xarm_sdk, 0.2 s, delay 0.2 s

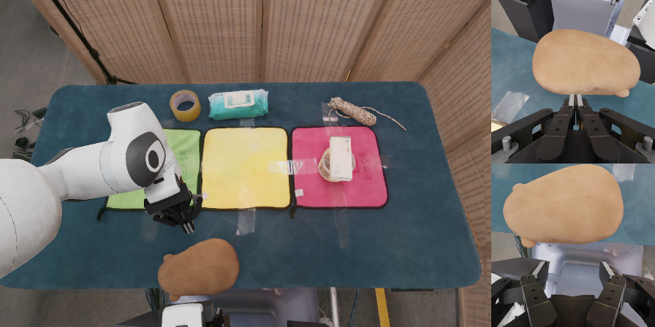R 125 70 136, 26 3 -96, 16 -99 1, 63. L 322 133 129, -53 -27 -80, -46 89 1, 1. Camera 221 -30 829, 37 4 -93, 7 -100 -1
right.set_servo_cartesian([125.3, 69.8, 135.7, 179.5, -15.3, 9.5])
right.set_gripper_position(632)
left.set_servo_cartesian([321.6, 132.8, 129.3, 179.5, -36.7, -152.1])
left.set_gripper_position(14)

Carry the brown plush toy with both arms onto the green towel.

right.set_servo_cartesian([129.1, 71.1, 69.8, 179.0, -14.9, 8.6])
right.set_gripper_position(1)
left.set_servo_cartesian([316.6, 129.5, 61.3, 179.9, -36.1, -153.7])
left.set_gripper_position(4)
